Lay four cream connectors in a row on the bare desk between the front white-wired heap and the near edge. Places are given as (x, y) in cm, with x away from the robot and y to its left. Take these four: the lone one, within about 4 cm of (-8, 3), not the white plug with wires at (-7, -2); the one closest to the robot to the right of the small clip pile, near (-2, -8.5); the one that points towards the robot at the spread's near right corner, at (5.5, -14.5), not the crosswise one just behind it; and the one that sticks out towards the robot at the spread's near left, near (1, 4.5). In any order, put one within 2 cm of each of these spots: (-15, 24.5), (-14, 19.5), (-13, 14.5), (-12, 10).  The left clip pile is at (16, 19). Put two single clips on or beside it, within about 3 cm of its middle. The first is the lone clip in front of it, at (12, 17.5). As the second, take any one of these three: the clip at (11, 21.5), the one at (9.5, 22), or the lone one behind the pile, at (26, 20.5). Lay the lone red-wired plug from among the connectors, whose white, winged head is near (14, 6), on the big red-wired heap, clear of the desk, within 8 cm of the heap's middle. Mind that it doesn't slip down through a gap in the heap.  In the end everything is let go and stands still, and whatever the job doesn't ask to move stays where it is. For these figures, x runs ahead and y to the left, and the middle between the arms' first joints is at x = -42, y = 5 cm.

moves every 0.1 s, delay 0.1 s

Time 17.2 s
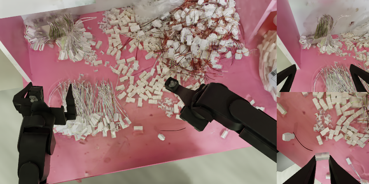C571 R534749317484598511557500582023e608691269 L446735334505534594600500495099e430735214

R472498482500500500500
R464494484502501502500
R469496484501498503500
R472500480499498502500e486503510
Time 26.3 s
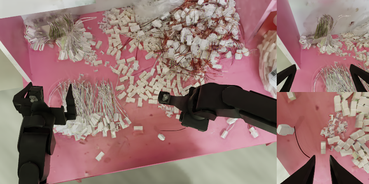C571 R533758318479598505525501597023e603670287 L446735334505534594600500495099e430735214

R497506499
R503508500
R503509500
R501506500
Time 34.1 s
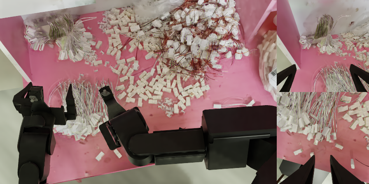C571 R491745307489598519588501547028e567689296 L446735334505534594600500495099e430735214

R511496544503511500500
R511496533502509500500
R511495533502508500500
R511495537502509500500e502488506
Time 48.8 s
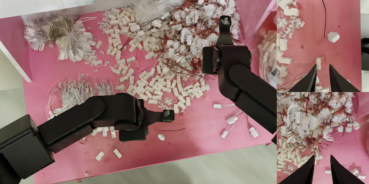C571 R553739351500594535600501498029e604682280 L504755309523597500504499400022e419706282

R504496497 L493500506
R502495500 L494501504
R502495500 L494501504
R502495500 L495500504
R502495500 L495500504
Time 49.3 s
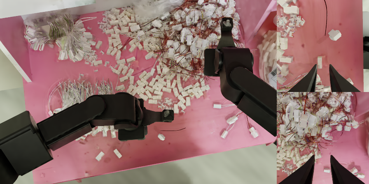C571 R554739350499593536600501498029e605682279 L503756310522598500503500400022e418703284

R502496500 L497499502
R502497501 L499500501
R501498501
hold
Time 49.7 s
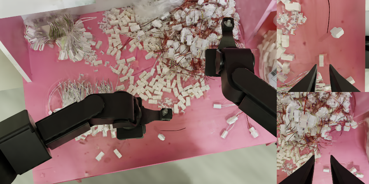C571 R554738349500593536600501499029e605682279 L502756311521598501504500400022e418703285

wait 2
L500506500
L500510501
L498512501
L499509500e500494505
L500508498e500494506
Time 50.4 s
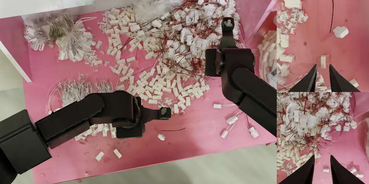C571 R555738349500593536600501499029e606682279 L502758311522598500504500400022e418703285

L498507499
L497506501
L498507501
L499507501
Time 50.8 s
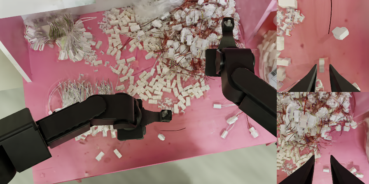C571 R555738349500593536600501499029e606682279 L502760311522598500503499400022e418701286

L499507501e502496504
L501506500e502496505
L500503501
hold
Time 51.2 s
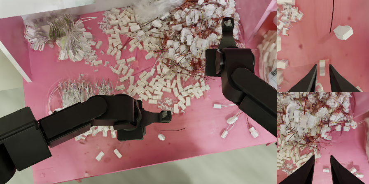C571 R555738349500593536600501499029e606682279 L502763311521598500503500400022e419700287

hold
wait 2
L501500500500500500495
L501500500500500500495
L501500500500500500495
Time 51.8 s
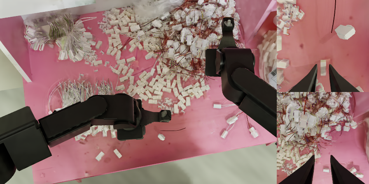C571 R555738349500593536600501499029e606682279 L502763312521598500504500400020e419700287

L501499500500500500495
L501500500500500500495
L501500500500500500495
L500500500500500500495
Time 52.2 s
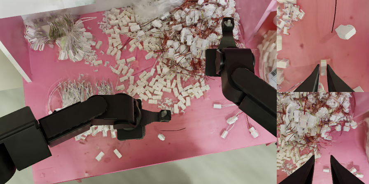C571 R555738349500593536600501499029e606682279 L502763312521598500504500400013e419700287

L500500500501500500495
L500499500501500500495
L501499499500501500495
L501500499500501500495
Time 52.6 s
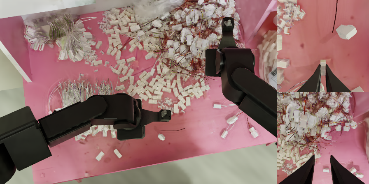C571 R555738349500593536600501499029e606682279 L502763312521598501504500400008e419700287

L501500500500500500495
L500500499500500500507
hold
hold
hold
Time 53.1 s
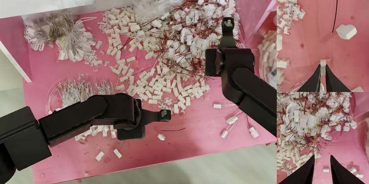C571 R555738349500593536600501499029e606682279 L502763312521598501504500400008e419700287

L500494500
L500488501
L501478500
L500470501
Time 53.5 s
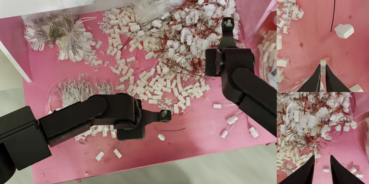C571 R555738349500593536600501499029e606682279 L502761311519598500504499400008e418700287

L491473491501497498500
L480479483502493498500e470491491
L481487480500495498500e473490493
L479496473499498500500
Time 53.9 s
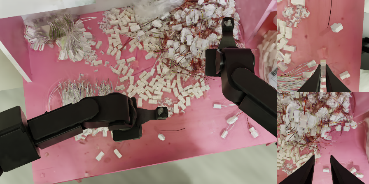C571 R555738349500593536600501499029e606682279 L498752308520598503510501401008e412697286

L480497473500496499500
L474499467499495499500
L480502476498497500500e479495488
L480499483500497500500e479489491
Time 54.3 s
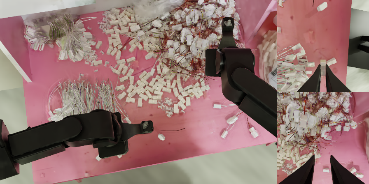C571 R555738349500593536600501499029e606682279 L489752299520598503516500401008e402696281

L473496486501496500500
L463497481500495500500
L460501482499494501500
L463502483499495500500
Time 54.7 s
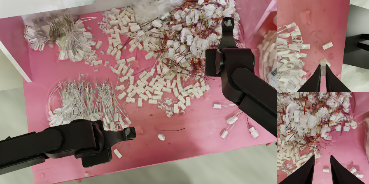C571 R555738349500593536600501499029e606682279 L478751294520598505522501403008e392691276

L463499489500494499500
L475498495500496500500
L475501494500496500500
L472502493500495499500
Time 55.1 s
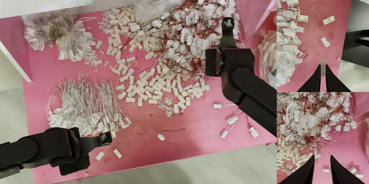C571 R555738349500593536600501499029e606682279 L467752291520598506528500404008e382687268

L461504490499493501500
L470503494500495501500
L485507495500496500500
L491511496500496499500
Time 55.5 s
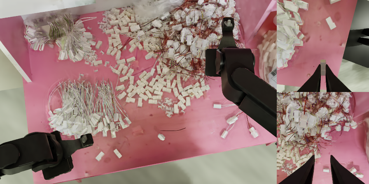C571 R555738349500593536600501499029e606682279 L456753289519598507534500406008e376682262

L487515495499495500500
L484514498500495502500
L484512499500496502500
L489509498499497501500
